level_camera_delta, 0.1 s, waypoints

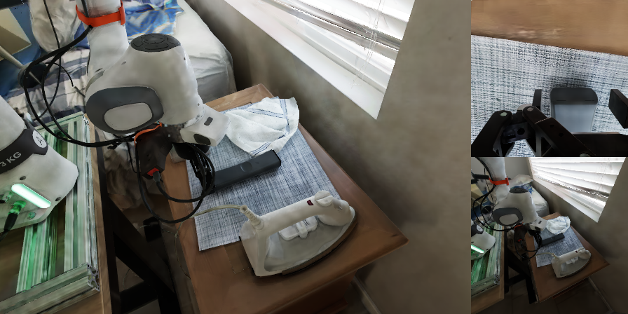R -141 507 397, 0 100 1, -36 -1 93, 71. Camera 542, -10 73 67, 99 13 0

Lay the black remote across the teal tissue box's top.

R506516502500500500460
